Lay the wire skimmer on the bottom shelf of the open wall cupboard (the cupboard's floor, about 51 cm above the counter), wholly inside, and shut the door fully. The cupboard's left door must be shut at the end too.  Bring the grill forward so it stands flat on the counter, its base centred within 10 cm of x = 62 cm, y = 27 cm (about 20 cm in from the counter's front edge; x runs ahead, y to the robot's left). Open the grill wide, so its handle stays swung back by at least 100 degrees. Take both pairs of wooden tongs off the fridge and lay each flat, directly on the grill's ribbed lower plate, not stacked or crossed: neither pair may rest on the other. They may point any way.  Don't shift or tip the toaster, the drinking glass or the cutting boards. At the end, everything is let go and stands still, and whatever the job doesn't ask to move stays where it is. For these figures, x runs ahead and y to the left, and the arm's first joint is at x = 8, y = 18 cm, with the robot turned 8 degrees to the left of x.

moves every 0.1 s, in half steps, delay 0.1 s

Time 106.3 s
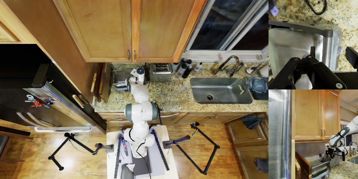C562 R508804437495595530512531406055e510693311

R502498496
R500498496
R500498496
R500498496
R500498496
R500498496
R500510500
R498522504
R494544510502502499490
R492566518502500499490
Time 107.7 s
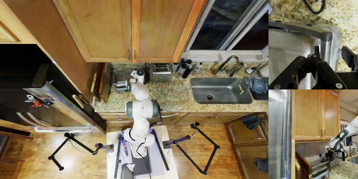C562 R507816438494596529513529405042e512696318

R497538532505502497500
R500524528504504495500
R500514523504504495500
R500510521504504495500
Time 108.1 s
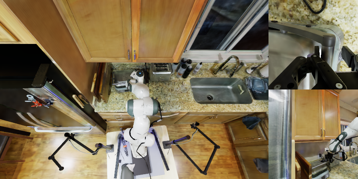C562 R507818439494596529513529405042e513698321

R500508521503504498460
R502510520503504498460
R503510517503504498461
R502510511502502499471
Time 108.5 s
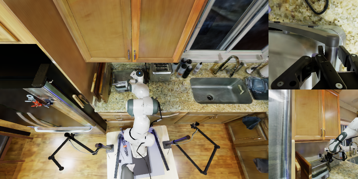C562 R506818442495595531513531406020e512698321

R501512502499502498480
R501512502500502500479
R501512502498502501479
R501512502
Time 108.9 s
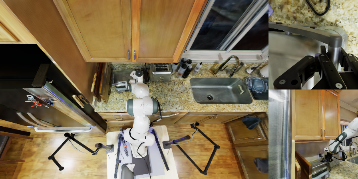C562 R506818442496595531513531406020e512698322

R501512502
R501512502
R501512502
R501512502
R501512502
R501512502
R501512502
R501512502
R501512502
R501512502
R501512502
R501512502
R501512502
R501512502
R501512502
R501512502
R503500501500500500490
R506490499
R510482497
R513474495
R519464493
R524456490
R531456486
R539456484
R546456480
R553456476
R552456465500506500490
R552456454499508498490
R550456443499512498490
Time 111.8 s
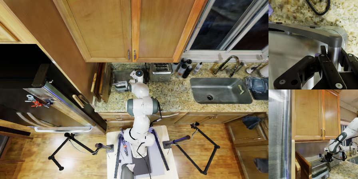C562 R506818442496595531513531406020e512698322

R549456432497516499490
R547456422497520499490
R544456412496524498490
R543456406496524498490
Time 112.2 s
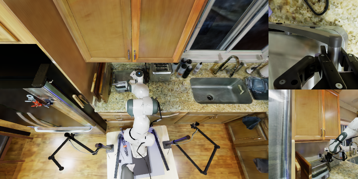C562 R507818440496595531508531405020e512698320

R538456402495524496490
R535458401495522496490
R532458400495522496490
R530458400495522496490
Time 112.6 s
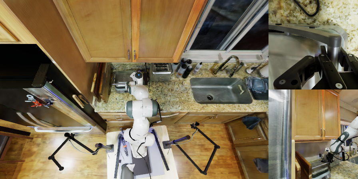C562 R507818434498595530499530405021e511696317

R525458400495522496490
R522460399495520496490
R500500500500500500490
hold
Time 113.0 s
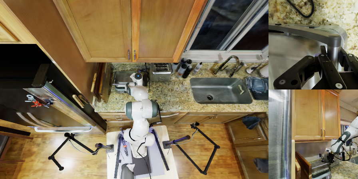C562 R507818433499595530497530405021e511695315

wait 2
R503496501
R506492499
R510484497
R513476495
R518466492
R523458489
R529458483
R536458479
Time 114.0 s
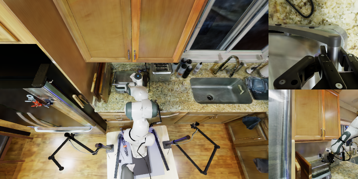C562 R507818433499595530497530405021e511695315

R540458472500500500490
R542458464499502498490
R538458455499506498490
R537458444499510498490
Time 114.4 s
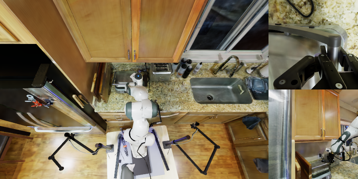C562 R507818433498595530497530405021e510695315

R534458434497514499490
R531458426497516499490
R528458417496520498490
R527458411496520498490
R523460408495520496490
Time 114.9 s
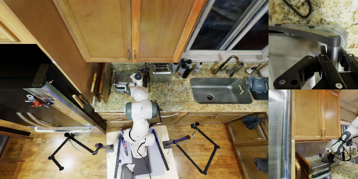C562 R507818430499595530492530405021e510694313

R520460407495520496490
R517460407495518496490
R515460406495518496490
R513460407494518497490
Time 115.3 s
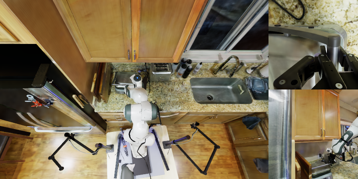C562 R506817426501596529485529405021e509693310

R510460406494518497490
R509460407494516494490
R508462405494516494490
R506462406494516494490
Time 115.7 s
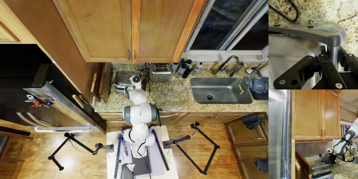C562 R505817420502596528478527406021e508692307

R504462407494516494490
R501462407493516495490
R500500500500500500490
hold
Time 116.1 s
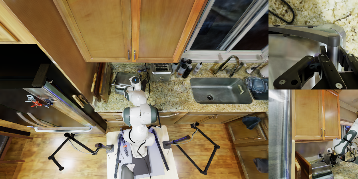C562 R504817419503596527476527407021e508691305

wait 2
R502498499
R503498498
R505488493
R507480489
R510472485
R511462480
R512462472500500500490
R512462465
R507462457500506500490
R502462448498510501490
R498462441498514501490
R493462432497518499490
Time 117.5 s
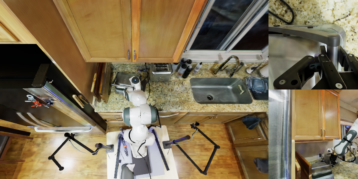C562 R504817419503596527475527407021e508691305

R487462426497520499490
R485464423497522499490
R483464422497522499490
R481464423496522498490
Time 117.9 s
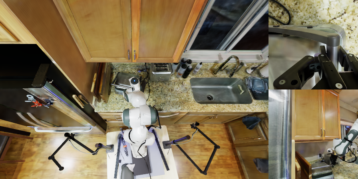C562 R502817415504596526469526409021e507691302

R481464423496522498490
R479466424496520498490
R479466424496520498490
R479468424496520498490
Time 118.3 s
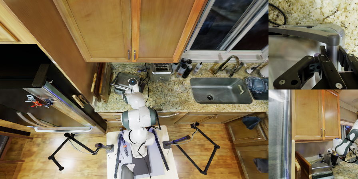C562 R500817411505597525463525411021e506690299

R477468425496520498490
R476468426496522498490
R476470426496522498490
R474470427496520498490
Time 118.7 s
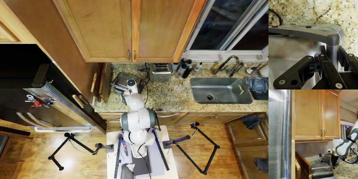C562 R497816407506597523455524414021e505689296

R473470430496520498490
R472472431495520496490
R472472431495520496490
R471474429495520496490
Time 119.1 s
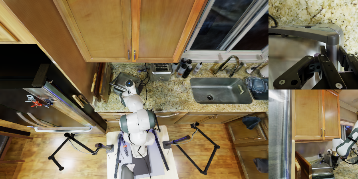C562 R494816404508597521451522416021e504689294

R469474430498520497490
R469474430498520497490
R467474431498520497490
R467476431496520498490
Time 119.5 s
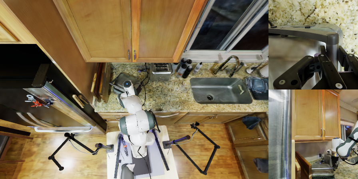C562 R490816400509598520444522420021e503689292

R466476434496520498490
R466476434496520498490
R465478435496522498490
R462478434496522498490
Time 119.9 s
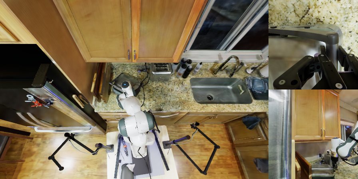C562 R487816398511598518439521423022e502689290

R462478434496522498490
R460478435496520498490
R458478436497520499490
R457480437497520499490
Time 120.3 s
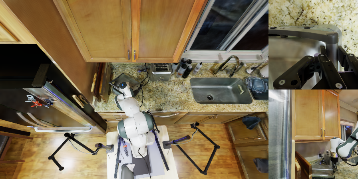C562 R484816395512598517435521427022e501689288

R455480438496520500490
R453480439496520500490
R450480439496520500490
R450480439496522500490
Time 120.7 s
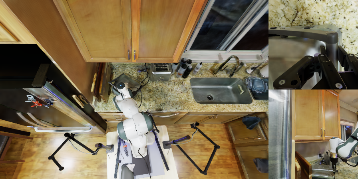C562 R481815392513598515430520432022e500689287

R447480441497522502490
R447482441497520502490
R445482442495520503490
R444482443495520503490
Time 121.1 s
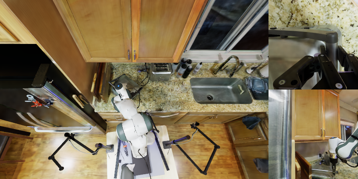C562 R478815390514598514426520436022e500689286

R442482444495520503490
R438482446495520503490
R441482446495518503490
R500500500500500500490
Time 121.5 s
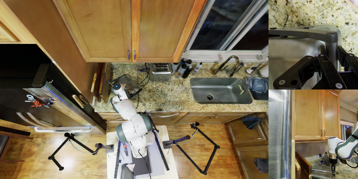C562 R475815388514598513423520439022e499689285

hold
hold
hold
R503500501500500500518
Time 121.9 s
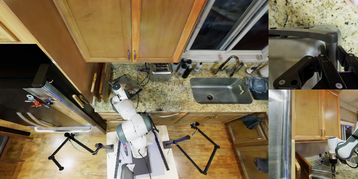C562 R475815388515598513423520439022e499689285

R503500501500500500518
R503500501500500500518
R503500501500500500512
hold
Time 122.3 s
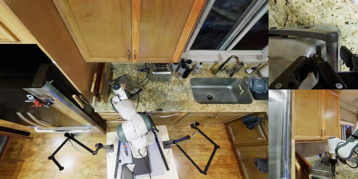C562 R475815389514598514423520439040e499689286

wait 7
R502508499498492501500
R503518498496486500500
R505526497494480501500
R505534497495478503500
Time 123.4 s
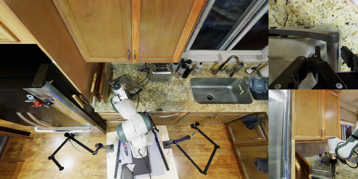C562 R475816389514598513425519436040e500689287

R505528497497482502500
R507520496497488502500
R506510494498492501460
R504504495500494500460
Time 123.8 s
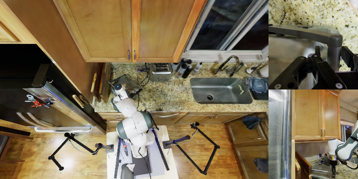C562 R475819389512599512429517432036e500689289

R502502496500496500463
R504502495500496500473
R504502495500496500480
R504502495500498500480
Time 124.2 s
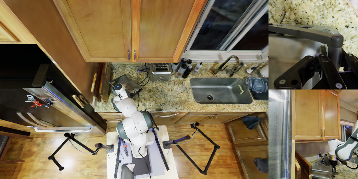C562 R475819389512599512430517431020e500689289

R504502495500500500480
R504502495
R504502495
R504502495
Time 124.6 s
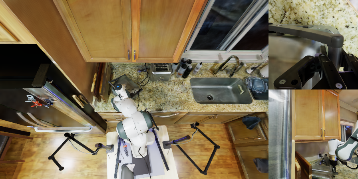C562 R475819389512599512430517431020e500689289

R504502495
R504502495
R504502495
R504502495
R504502495
R504502495
R504502495
R504502495
R504502495
R504502495
R504502495
R504502495
R504502495
R504502495
R510476506
R518450515501500497490
R526430524502500496490
